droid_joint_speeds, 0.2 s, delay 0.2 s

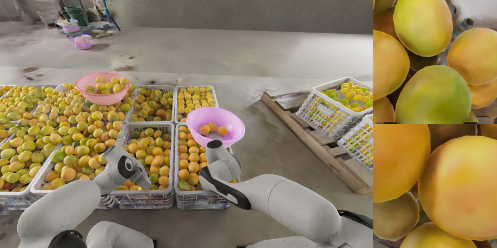R joints 10 -18 26 -147 5 115 37, 298 -98 257, -19 -20 -96, 63 -78 3, 58. L joints -13 -32 26 -165 -23 125 120, 303 282 237, -6 -54 -84, -77 -51 38, 43. Camera -69 64 1083, 69 3 -72, 6 -100 1

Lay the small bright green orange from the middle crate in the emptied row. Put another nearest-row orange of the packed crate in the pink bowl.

[0.00, 0.00, 0.00, 0.00, 0.00, 0.00, 0.00, 0.31, 0.12, -0.11, -0.33, 0.09, 0.29, -0.19, -0.38, 0.48]
